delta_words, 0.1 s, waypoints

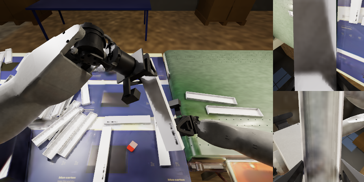R 110 406 213, -64 -63 -44, -75 64 16, 54. L 36 288 336, 66 69 30, -75 64 16, 55. Base. Camera 786, 0 73 69, 100 0 0

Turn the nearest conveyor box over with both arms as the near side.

R left 20 up 5 near 20 tipnear 12 ccw 2 tipleft 9 close 6 L left 6 down 14 away 2 tipnear 12 ccw 2 tipleft 10 close 5 B500500500
